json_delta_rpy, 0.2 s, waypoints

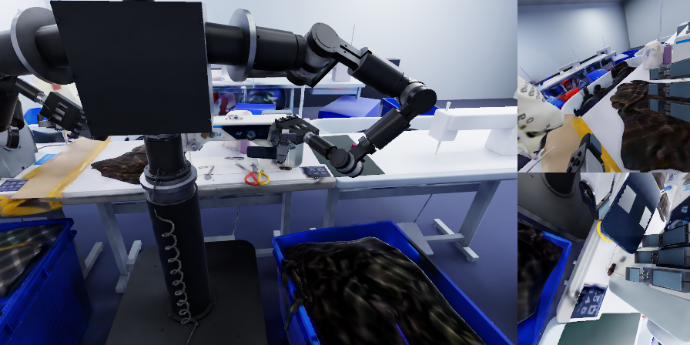R 174 -377 137, 9 8 -99, -96 27 -6, 53, tips -106 -51 140, -136 -142 124, -100 -149 125, -63 -152 125. L 422 439 198, 93 -1 -36, 0 -100 3, 114, tips -112 41 144, -161 174 130, -135 196 130, -109 215 121. Camera -812 -185 621, 87 -10 -49, -11 -99 0

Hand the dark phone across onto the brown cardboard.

{"right": {"position": {"x": -9.4, "y": 52.1, "z": -11.5}, "rotation": {"roll": 2.5, "pitch": 0.1, "yaw": 5.6}, "grip": 0.45, "thumb": {"thumb_x": 0.2, "thumb_y": 0.4, "thumb_z": 0.2}, "index": {"index_x": 0.2, "index_y": 0.2, "index_z": 0.1}, "middle": {"middle_x": 0.2, "middle_y": 0.3, "middle_z": -0.5}, "ring": {"ring_x": 0.0, "ring_y": -0.1, "ring_z": 0.0}}, "left": {"thumb": {"thumb_x": 0.0, "thumb_y": 0.1, "thumb_z": 0.0}, "index": {"index_x": 0.3, "index_y": -0.4, "index_z": 0.2}, "middle": {"middle_x": 0.1, "middle_y": -0.1, "middle_z": 0.1}, "ring": {"ring_x": 0.4, "ring_y": -0.5, "ring_z": 0.3}}}
